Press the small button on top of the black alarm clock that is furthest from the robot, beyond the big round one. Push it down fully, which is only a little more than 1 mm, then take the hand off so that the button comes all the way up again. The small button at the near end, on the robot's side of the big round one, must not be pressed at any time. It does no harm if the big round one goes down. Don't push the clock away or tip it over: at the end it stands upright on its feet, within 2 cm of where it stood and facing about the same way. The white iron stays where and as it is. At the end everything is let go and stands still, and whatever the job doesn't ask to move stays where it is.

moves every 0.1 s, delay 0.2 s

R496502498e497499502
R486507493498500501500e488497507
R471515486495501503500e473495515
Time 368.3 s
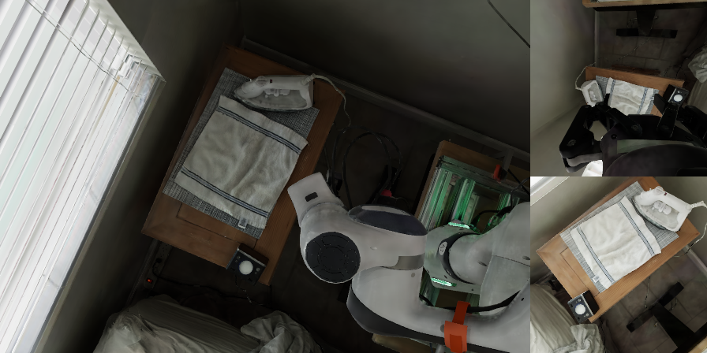C585 R534716254511596525472527408087e635610211

R453525477492502505500e455494523
R438537469489504505500e435495530
R427550462487505505500e417499534
R420563458487507504500e401506533
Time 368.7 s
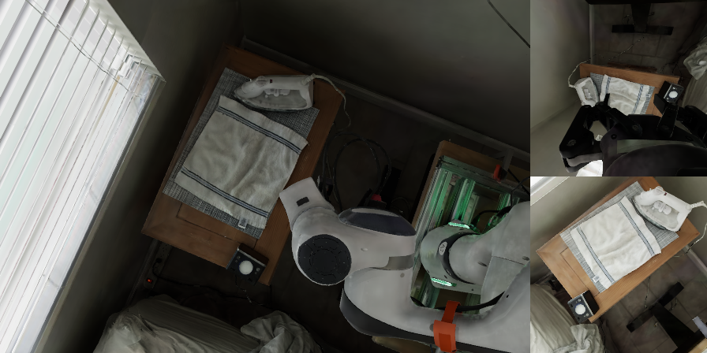C585 R528720250507597521471522407087e629609214

R418576455487509503500e391517528
R421586454489511502500e385528520
R426594455490512501500e386539511
R435598458493512501500e393548502
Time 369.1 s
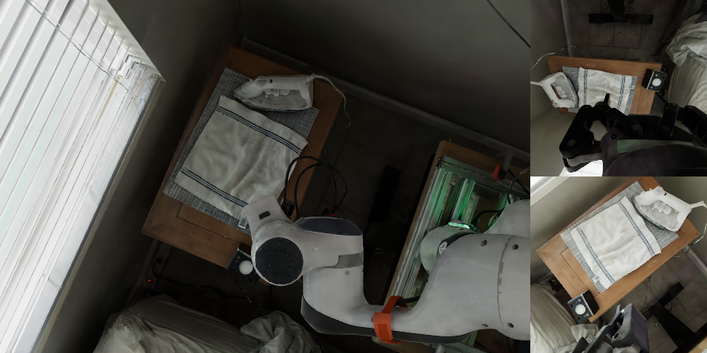C585 R508737237502600509465509407087e606610222

R444597463495512501500e403555494
R454592469497511501500e417556488
R463581475499510501500e433553485
R471565482500508502500e449546485
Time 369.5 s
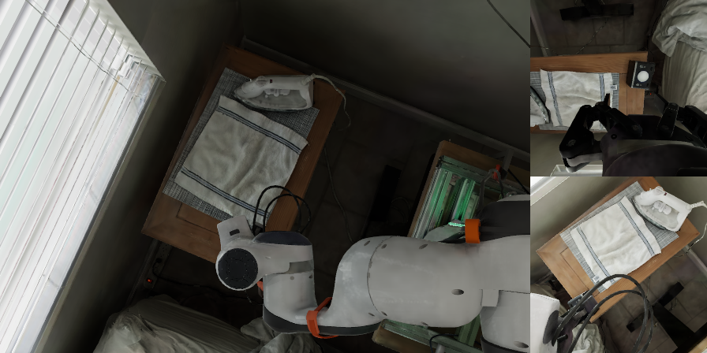C585 R492765224502600500455501410087e578621223

R478544489501506502500e466533488
R484523495501504502500e482519492
R487507499500503502500
R490499501
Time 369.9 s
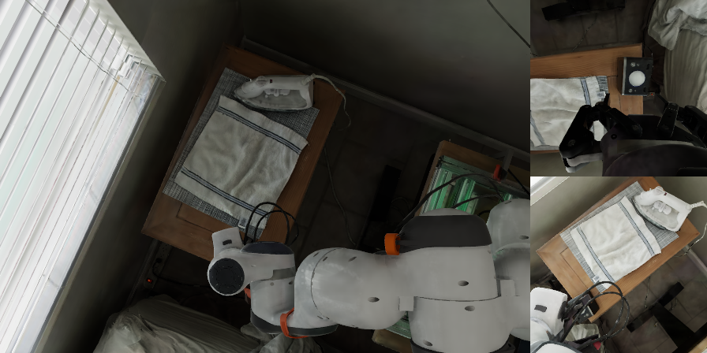C585 R486785217502600500450501414087e563634220

R492496502
R494497502
R496498501
R497498501
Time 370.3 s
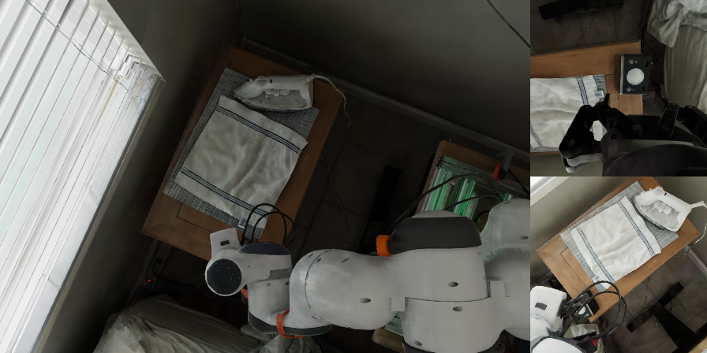C585 R484786217501600500449500414087e561636220

R498499500
hold
hold
hold
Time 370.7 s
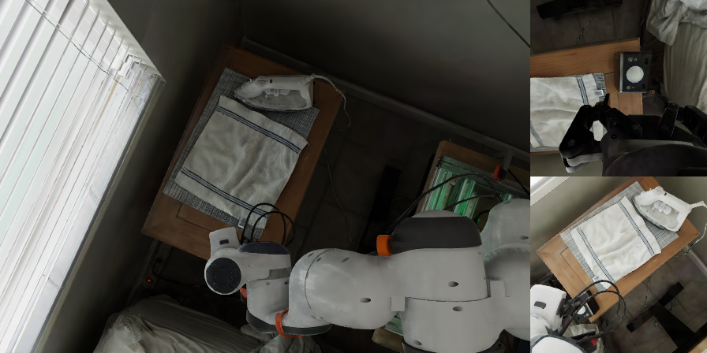C585 R483786218500600499448500415087e561636220

hold
R500506499501500500460
R500510499500500500460
R500514499500500500460
R499515500500500499460
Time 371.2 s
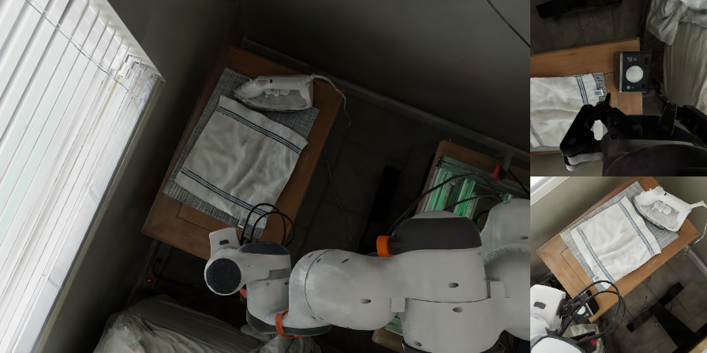C585 R483786217500600500448500415078e561636219

R498515500500500499460
R497514500500500500460
R497514500500500500460
R497513500500500500468
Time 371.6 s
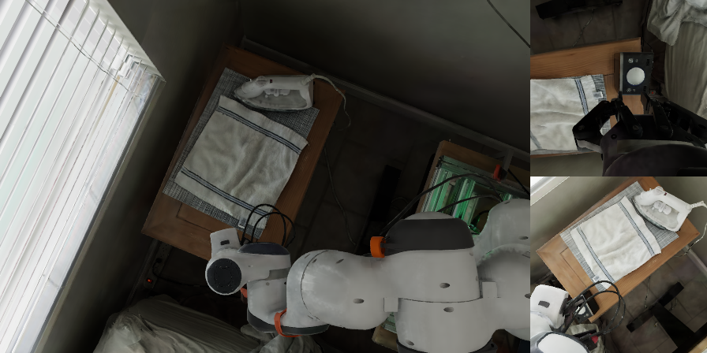C585 R484789217501600500448500415037e559638219

R498510500500500500478
R498507500500500500489
R498504500
R498503500
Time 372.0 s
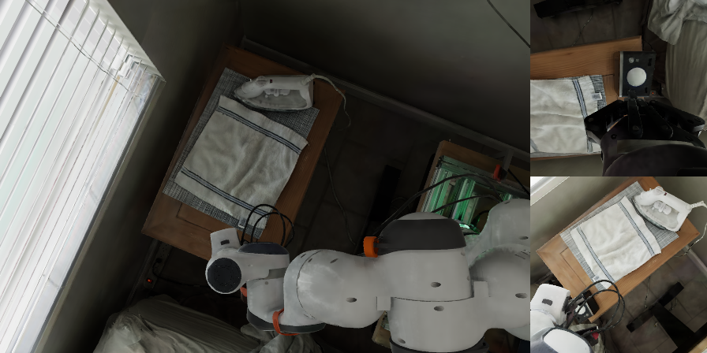C585 R483792217501600500448500415001e558640219

R498502500
R499502500
R500502500
hold
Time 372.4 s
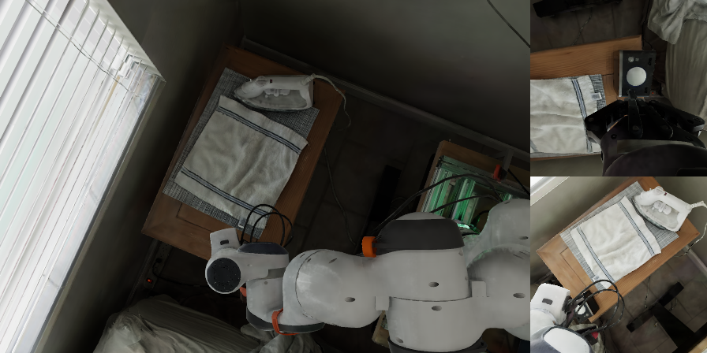C585 R483792217500600500448500415000e557640219

hold
hold
hold
hold
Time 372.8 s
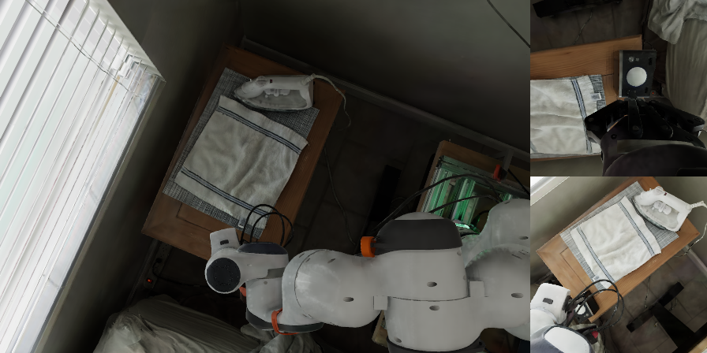C585 R483793217501600500448500415000e557641219

R500502500
R501505500
R500507500
R500509500
R500509500
R499509500
R500510500
R500513500
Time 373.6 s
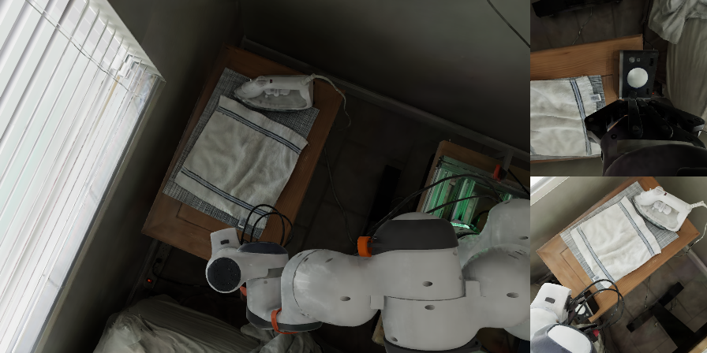C585 R483794217501600500448500415000e556642219

R500515500
R500500500
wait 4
R501493500
R501486500
R501469500500500500540
R502454500500500500540
R505444500500500499540
R510439500500500498540
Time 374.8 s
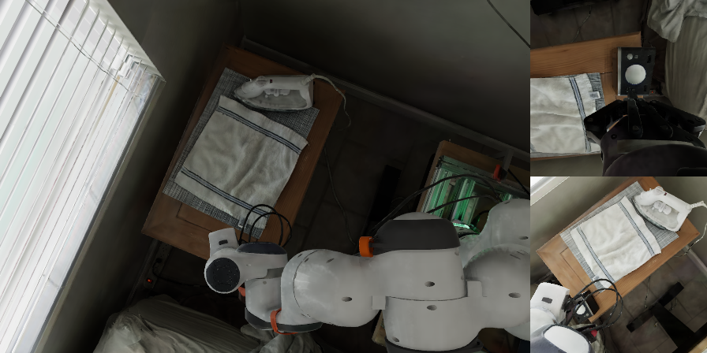C585 R482793217499600500448499415002e556641219

R514447501500500497540
R516456501500500497540
R516471501500500497540
R516483501500500497535
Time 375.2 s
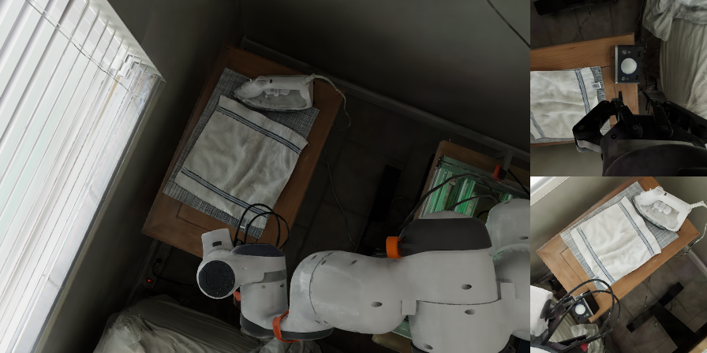C585 R479778217498600500448499415047e563633219

R515491501500500497526
R513494501500500497516
R512494500500500498506
R509493500
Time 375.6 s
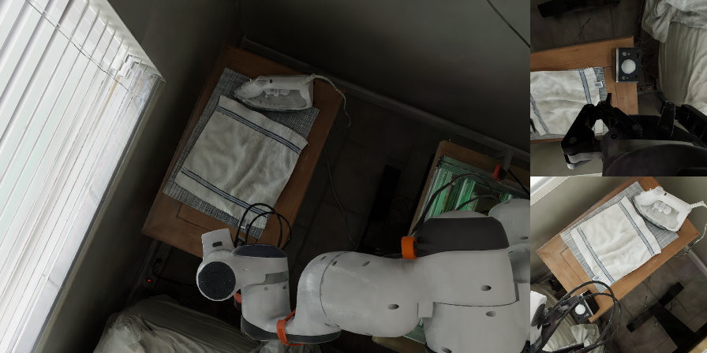C585 R480774217499600500448499415084e566630219

R507493500
R504495500
R502498500
hold
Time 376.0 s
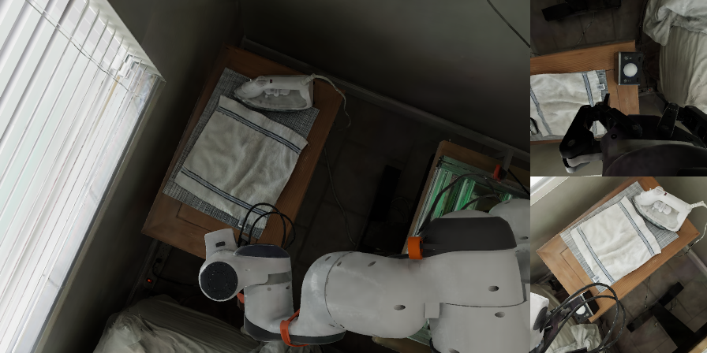C585 R482773217500600500447500415087e568629219

R499502500
R498502500
R498502500
R498502500
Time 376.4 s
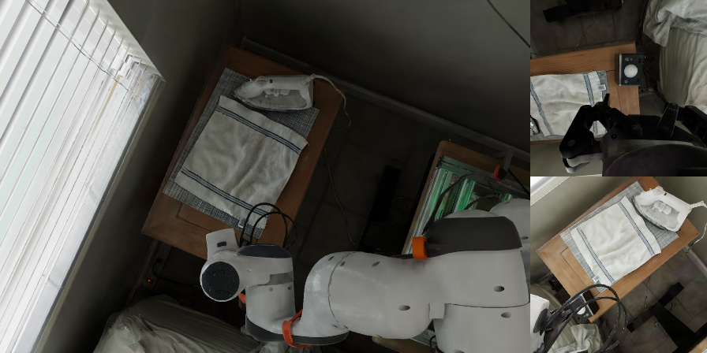C585 R483772217500600500447500415087e569628219

R498502500
R498502500
R498502500
R498502500
R498502500
R498502500
R497502500
R497501500
R497501500
R497500500
R497500500
R498500500
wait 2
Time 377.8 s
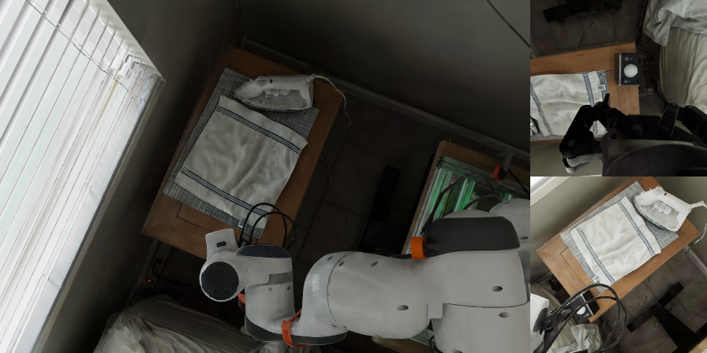C585 R483772217500600500447500415087e568628219

hold
hold
hold
hold
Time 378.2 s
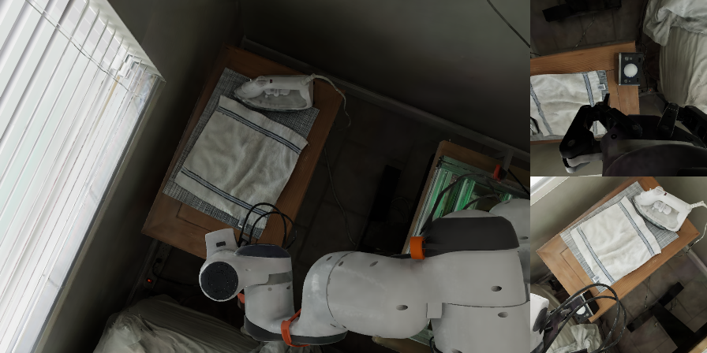C585 R483772217500600500447500415087e568628219

hold
hold
hold
hold
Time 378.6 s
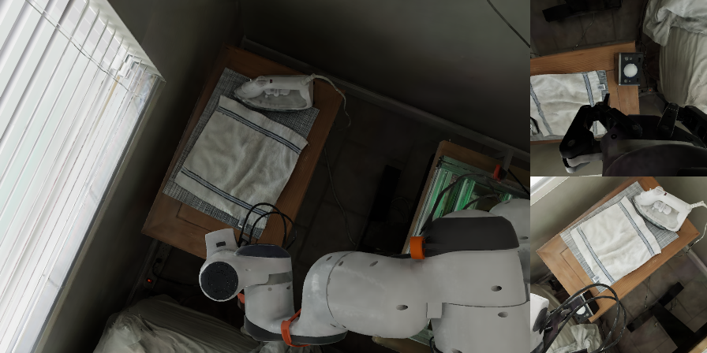C585 R483772217500600500447500415087e568628220

hold
hold
hold
hold
